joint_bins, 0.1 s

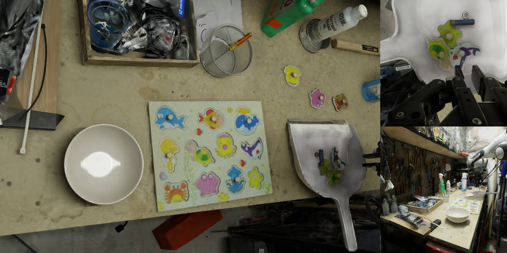R joints -42 51 -21 -57 16 107 43, 454 -628 109, -2 -1 -100, 97 -24 -2, 19. Camera 444 203 715, 13 -48 -87, -6 -88 48

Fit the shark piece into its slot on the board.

128 128 128 128 128 128 128 56
